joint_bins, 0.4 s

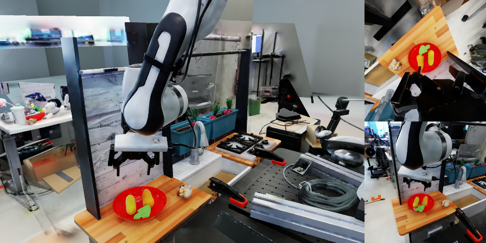R joints 31 46 -10 -112 11 169 47, 600 208 252, 20 0 -98, 53 84 11, 87. Camera 34 590 635, 65 -70 -30, -73 -68 0

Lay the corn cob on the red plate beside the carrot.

done
